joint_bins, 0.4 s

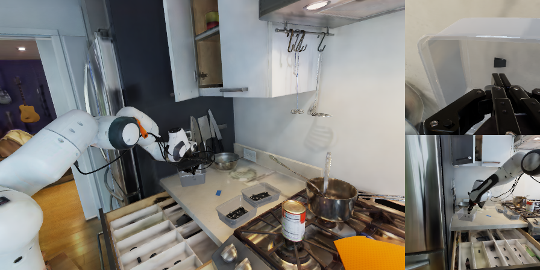R joints 12 58 2 -72 -3 156 -33, 826 197 53, 41 10 -91, -67 70 -23, 4. Camera 6 -579 580, 75 62 -25, 62 -78 -9

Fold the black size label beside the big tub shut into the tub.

128 131 129 132 128 127 127 1
